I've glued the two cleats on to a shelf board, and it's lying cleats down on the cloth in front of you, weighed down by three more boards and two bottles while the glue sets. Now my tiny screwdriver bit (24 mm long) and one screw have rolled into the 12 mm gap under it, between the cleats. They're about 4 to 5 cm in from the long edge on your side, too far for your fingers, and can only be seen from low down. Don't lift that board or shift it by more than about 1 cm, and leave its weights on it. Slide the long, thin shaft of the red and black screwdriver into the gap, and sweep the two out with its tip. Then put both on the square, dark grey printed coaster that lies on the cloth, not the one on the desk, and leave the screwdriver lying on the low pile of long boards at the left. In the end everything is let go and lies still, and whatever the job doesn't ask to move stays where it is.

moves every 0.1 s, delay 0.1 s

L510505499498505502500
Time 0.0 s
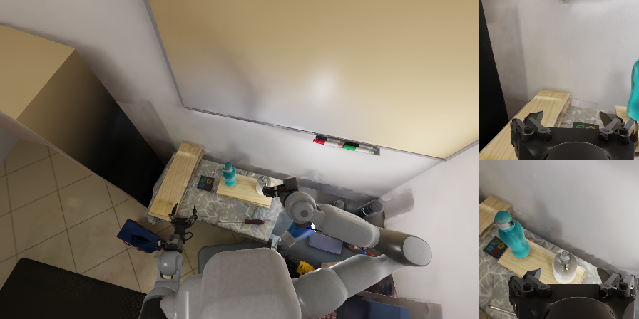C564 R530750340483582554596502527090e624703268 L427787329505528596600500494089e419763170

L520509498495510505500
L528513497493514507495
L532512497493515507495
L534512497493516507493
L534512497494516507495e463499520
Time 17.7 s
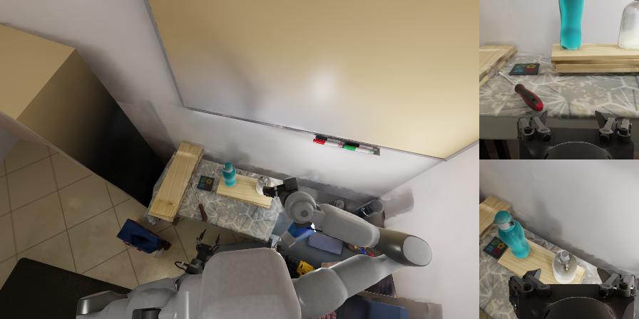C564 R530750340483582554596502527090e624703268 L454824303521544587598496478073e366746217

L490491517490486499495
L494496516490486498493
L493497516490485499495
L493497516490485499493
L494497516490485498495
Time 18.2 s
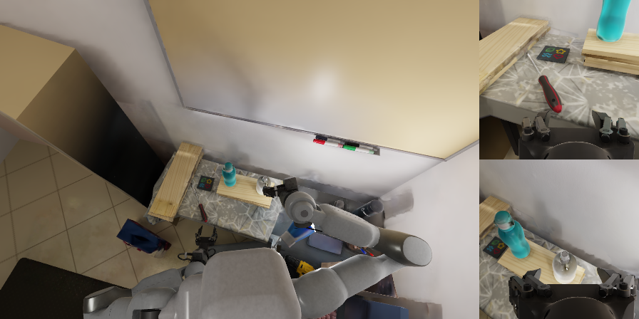C564 R530750340483582554596502527090e624703268 L450825309500560580600494504065e370751219

L493498517491485499494
L494498517491486499500e524526506
L496498512495491499500e517518500
L494499509496492499495
L493503505493491500500
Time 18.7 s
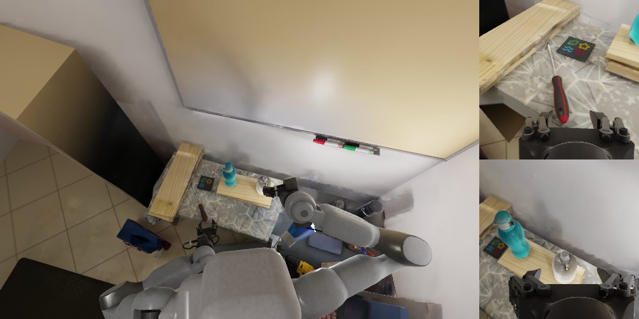C564 R530750340483582554596502527090e624703268 L447825315486571569597495525059e379761222

L495499510494492500500
L496499509497494500500e516514500
L495500507497494500500e518514497
L496503504495493500500
L495501507495493500500
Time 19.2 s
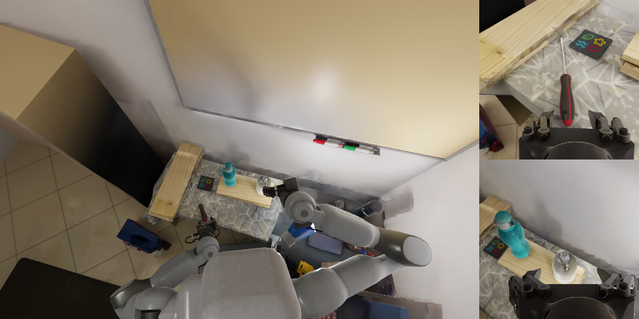C564 R530750340483582554596502527090e624703268 L445826318477577560593498538056e386767223

L496500507496495500500
L497499504e510506498
L499499502e506504495
hold
hold
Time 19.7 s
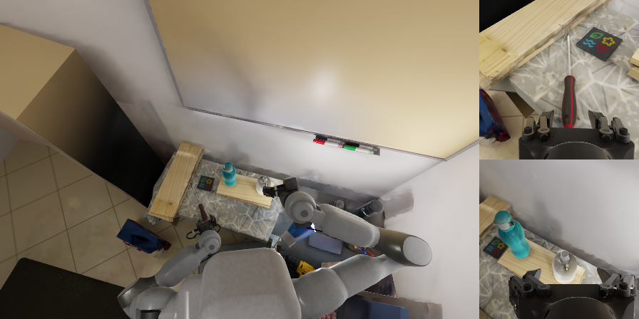C564 R530750340483582554596502527090e624703268 L444826319475579556591499542056e391770224

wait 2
L498505504500500500494
L496511508500500500494
L495513510500499500492
L495511509501499500495e509505495
L496508508e510506492
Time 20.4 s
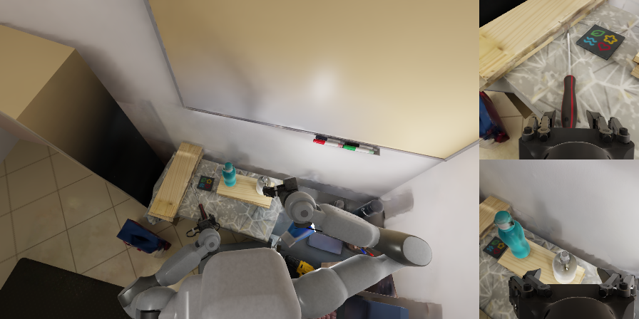C564 R530750340483582554596502527090e624703268 L443830323475578557591499542048e391771225

L497509503
L498506503
L498505504
L498505505e508505495
L497505506e510505494
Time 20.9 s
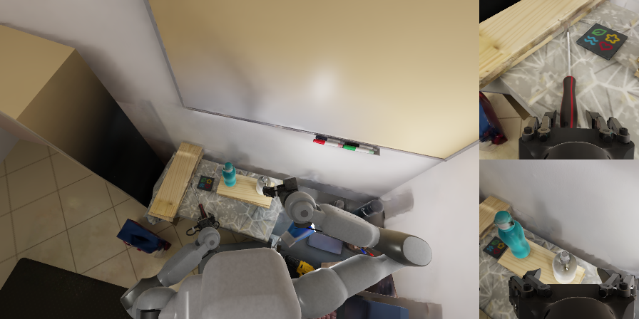C564 R530750340483582554596502527090e624703268 L442833326475578557591499542048e394772223

L498506502
L498503501499500500460
L500501500500500500460
L500500501500500500462
L500500501500500500475
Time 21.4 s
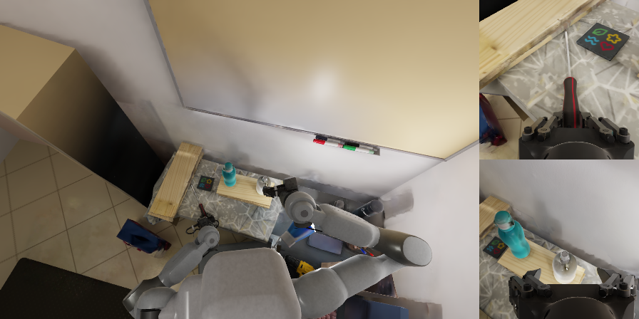C564 R530750340483582554596502527090e624703268 L441834326475579556591499542025e395773221

L500499500500500500475
L500499500500500500475
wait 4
L502493493
L503486485501502500490
L495489476501508500490
L485496469500512501490e466474466
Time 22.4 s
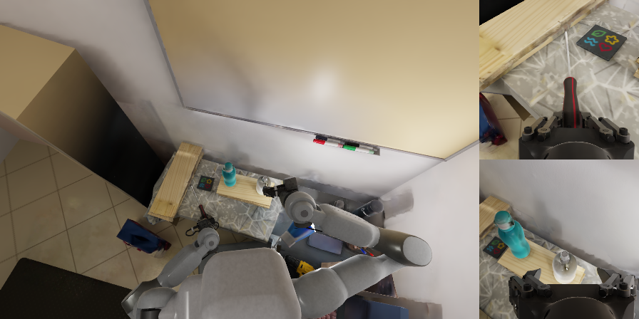C564 R530750340483582554596502527090e624703268 L440831320479578559593499536025e389767216

L482500469500512501490e467471467
L485500470500514500490
L483499469500517500490
L488500474500518501490
L496501481500519501490
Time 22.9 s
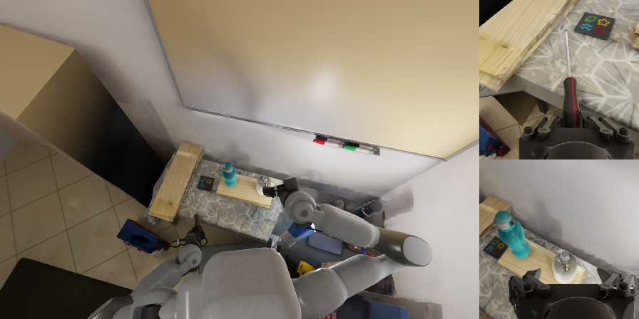C564 R530750340483582554596502527090e624703268 L433831307494578562599499511025e372752208

L505502489500519500490
L508503492500519500490
L511502496500519500490
L509503498499519501490
L509503499500519501490
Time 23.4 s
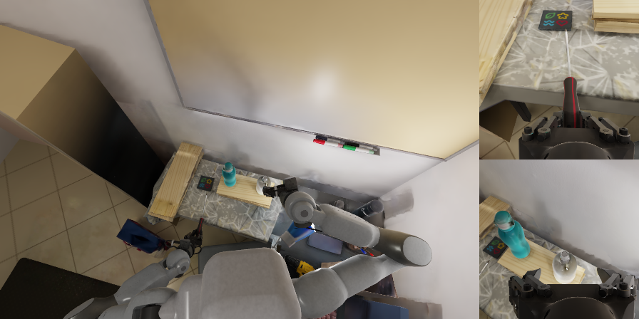C564 R530750340483582554596502527090e624703268 L439831304517578560597498476025e362738210

L509503499500519501490
L509504498500519501490
L509503499500518501490
L508504499500518502490
L509504499500519501490
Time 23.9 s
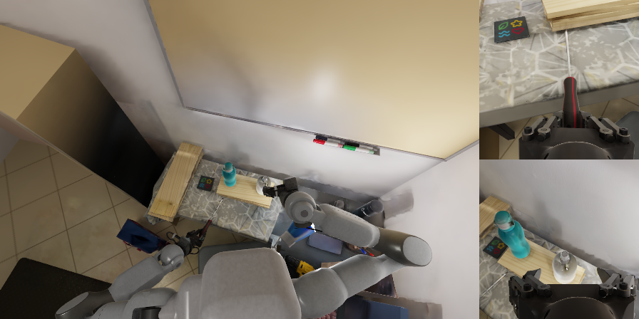C564 R530750340483582554596502527090e624703268 L447832303538577551581499441025e360735215

L511505503499515501490
L512506508498510502490
L519504513499505501490
L518504516499501502490
L520503519e511521522
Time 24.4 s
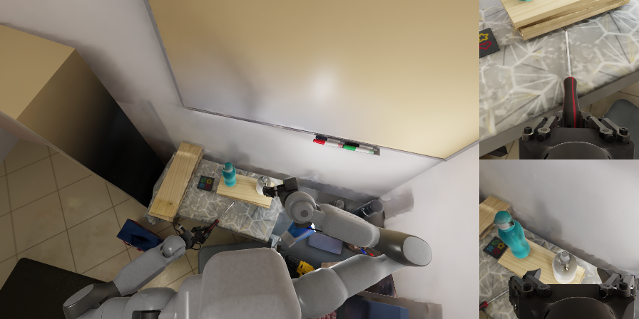C564 R530750340483582554596502527090e624703268 L454834307542580544573499432025e362740222

L522501524e511519527
L521501526
L521501525
L521501525
L521501525499500500490e512509535
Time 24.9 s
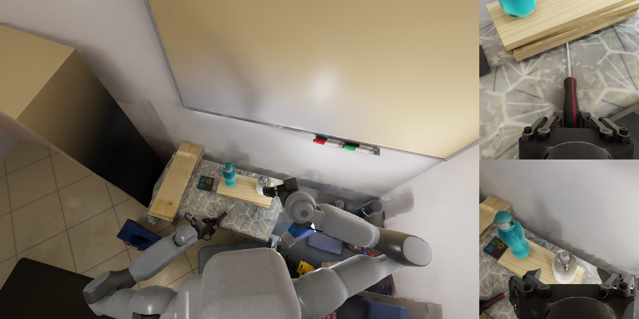C564 R530750340483582554596502527090e624703268 L467834320542580543573499432025e369749235

L516502523499503501490e505498539
L509501523500506502490
L501502518500510501490
L495502515500513501490
L488503515500514501490e492475529
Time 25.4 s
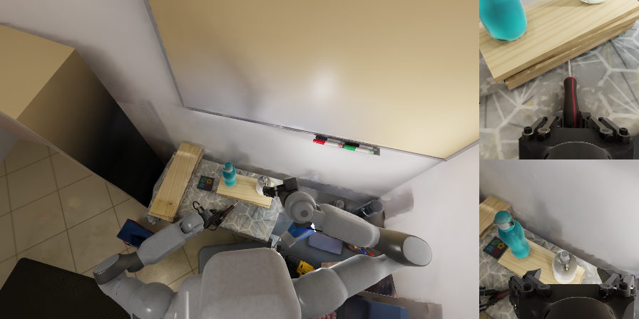C564 R530750340483582554596502527090e624703268 L472834328547580536563499422025e372748248

L488503515500514501490e493474530
L487503514500514503490
L491503511500514502490
L495502509500514501490
L494502509499514502490
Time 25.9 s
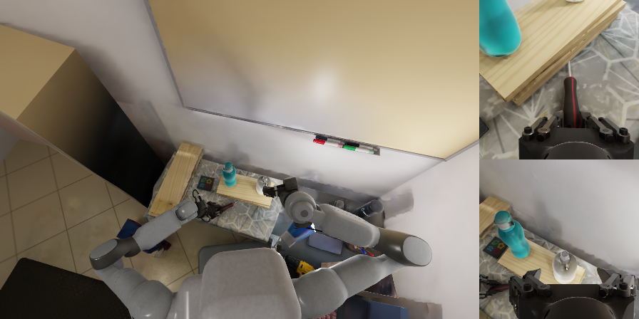C564 R530750340483582554596502527090e624703268 L469834333554581523540499408025e371739260

L494502510500514502490
L495502511500514501490
L495503506499514501490e506488521
L496502504500514502490e507489520
L497502497500511502490
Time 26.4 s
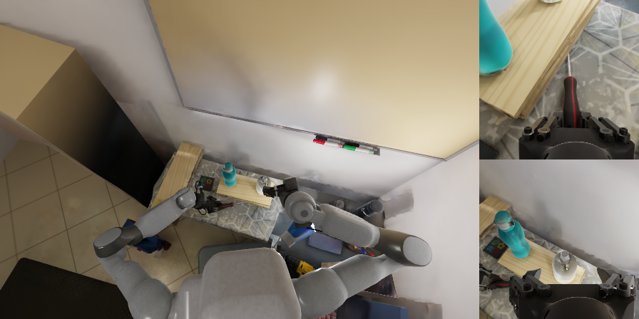C564 R530750340483582554596502527090e624703268 L468834336557582508515499401025e374735269

L499502492500508502490
L500502487500505501490
L501501485500504501490
L500501483500503501490
L500501483499502501490
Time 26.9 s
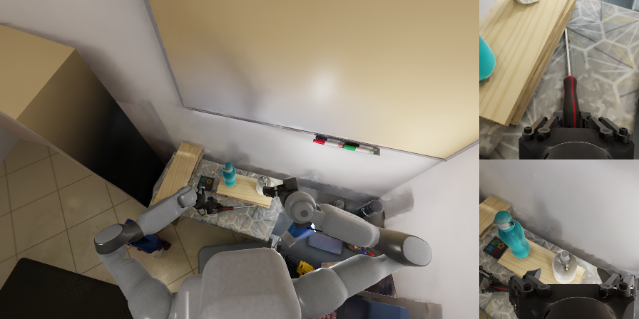C564 R530750340483582554596502527090e624703268 L469834331556583503506500400025e374733271

L500501482499502501490
L500502482500503501490
L499503483
L499502485499502501490
L499502487
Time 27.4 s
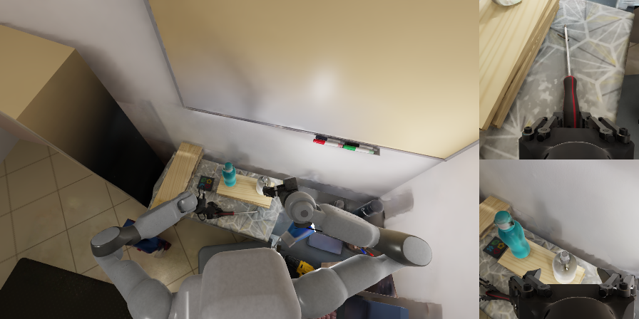C564 R530750340483582554596502527090e624703268 L469834324555584501502499400025e372732268

L499502489
L498502490
L498502489
L498502489
L498502491
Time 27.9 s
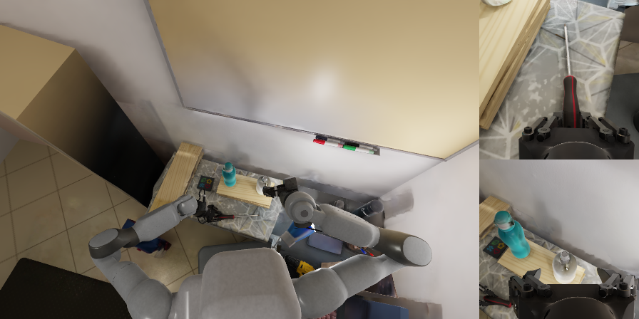C564 R530750340483582554596502527090e624703268 L469834320554584500502499400025e370732267

L498502494
L498502497
L498502498
L498502498
L498502498
L498502499
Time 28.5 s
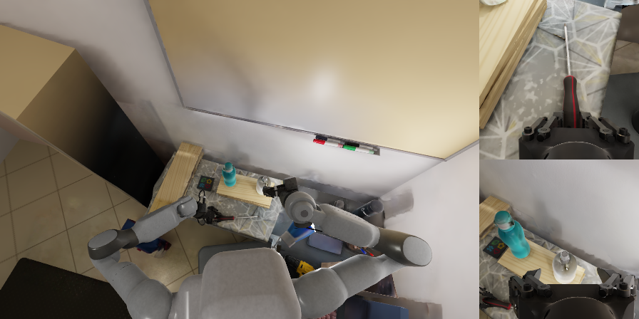C564 R530750340483582554596502527090e624703268 L469834318554584500502499400025e369732265

hold
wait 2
L490497497500496498490
L479493494501492496490
L470494492501486497490
L470496491500482499490
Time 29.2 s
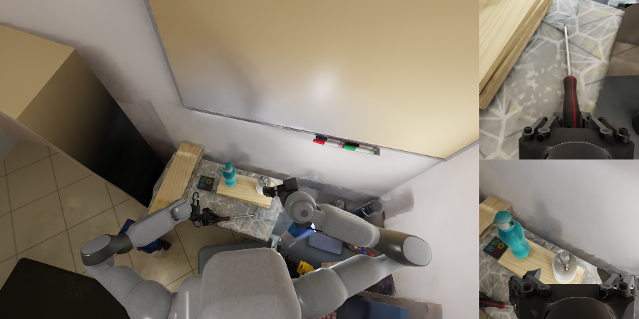C564 R530750340483582554596502527090e624703268 L461833317556582507513500401025e364729257

L469498488499481500490
L469498489500481500490
L469498490500481500490
L469499489500481499490
L468499489500481500490
